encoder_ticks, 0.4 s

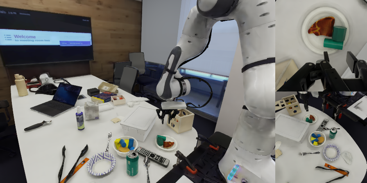R joints 2 21 -12 -147 10 168 17, 433 -94 169, 1 -2 -100, 60 80 -1, 37. Camera -35 572 662, 70 -62 -34, -66 -75 2
2076,2286,1909,372,2157,3963,2246,37

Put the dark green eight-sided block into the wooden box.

2090,2373,1946,389,2194,4049,2293,37
